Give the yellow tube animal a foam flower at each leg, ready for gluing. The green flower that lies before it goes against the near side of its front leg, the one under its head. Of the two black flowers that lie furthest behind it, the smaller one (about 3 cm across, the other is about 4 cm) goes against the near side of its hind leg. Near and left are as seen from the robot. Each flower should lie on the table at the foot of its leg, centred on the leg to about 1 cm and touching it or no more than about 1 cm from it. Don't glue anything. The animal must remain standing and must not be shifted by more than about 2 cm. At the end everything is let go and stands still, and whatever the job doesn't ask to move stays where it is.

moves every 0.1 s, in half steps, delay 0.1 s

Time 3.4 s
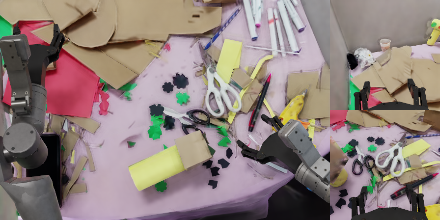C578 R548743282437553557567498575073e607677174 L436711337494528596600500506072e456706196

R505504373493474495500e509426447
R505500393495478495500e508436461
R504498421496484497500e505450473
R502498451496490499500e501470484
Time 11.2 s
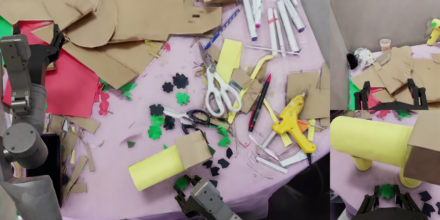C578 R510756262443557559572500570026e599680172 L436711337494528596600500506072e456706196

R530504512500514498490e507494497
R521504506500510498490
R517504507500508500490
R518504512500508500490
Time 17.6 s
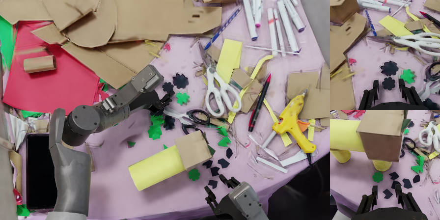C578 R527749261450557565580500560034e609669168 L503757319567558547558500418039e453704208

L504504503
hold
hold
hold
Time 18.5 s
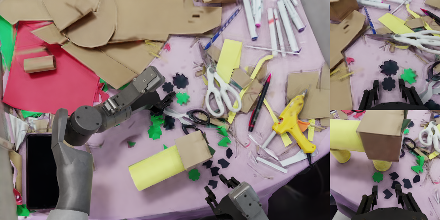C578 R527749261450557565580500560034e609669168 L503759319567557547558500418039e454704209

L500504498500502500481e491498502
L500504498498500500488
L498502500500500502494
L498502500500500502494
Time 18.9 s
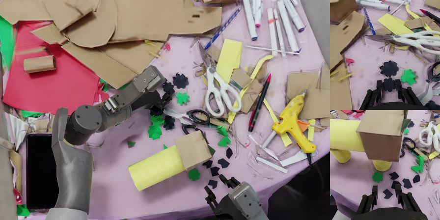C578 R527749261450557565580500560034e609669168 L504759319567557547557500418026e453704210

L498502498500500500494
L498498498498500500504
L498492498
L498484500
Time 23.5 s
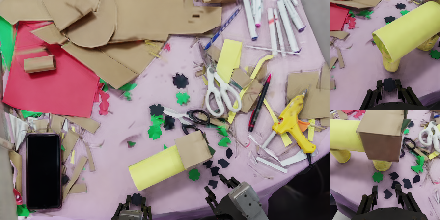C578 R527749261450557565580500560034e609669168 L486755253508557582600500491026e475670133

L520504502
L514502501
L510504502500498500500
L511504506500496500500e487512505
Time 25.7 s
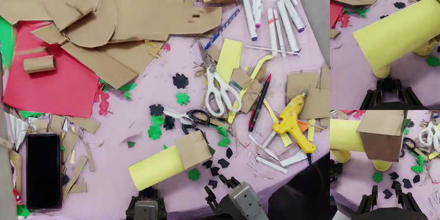C578 R527749261450557565580500560034e609669168 L491759257505557582600500494026e468678138

hold
hold
L500502498500502500514
L500500498500502500508
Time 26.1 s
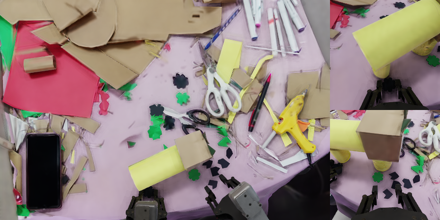C578 R527749261450557565580500560034e609669168 L492759257505557582600500493029e467678138

L499496494
L496492487
L496478477
L498464471
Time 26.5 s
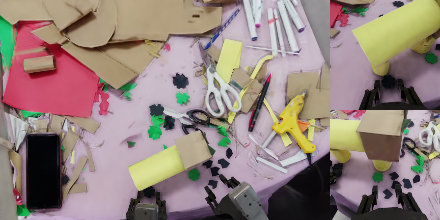C578 R527749261450557565580500560034e609669168 L491758254506558581600500493035e466675136

L498460471
L499460473
L501474486
L501488496
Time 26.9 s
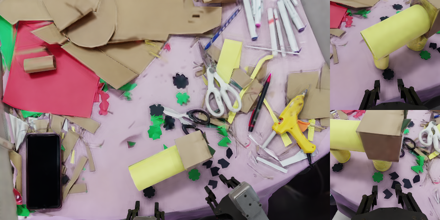C578 R527749261450557565580500560034e609669168 L491752249506558581600500493035e464670132

L499494504
L499494504
L499494504
L499494504
L500496502
hold
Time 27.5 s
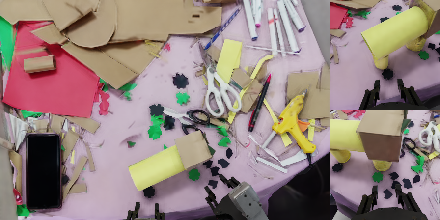C578 R527749261450557565580500560034e609669168 L491751249506558582600500493035e464669132

hold
hold
hold
hold
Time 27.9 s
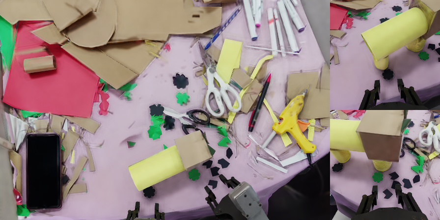C578 R527749261450557565580500560034e609669168 L491751249506558582600500493035e464669132

hold
hold
hold
hold
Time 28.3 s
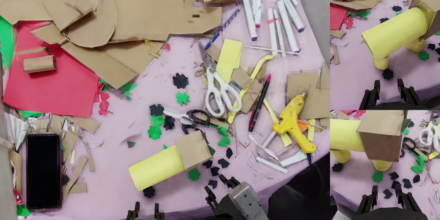C578 R527749261450557565580500560034e609669168 L491751249506558582600500493035e464669132

hold
hold
hold
hold
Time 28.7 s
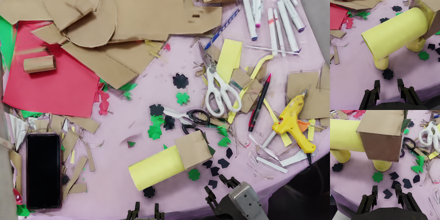C578 R527749261450557565580500560034e609669168 L491751249506558582600500493035e464669132

done
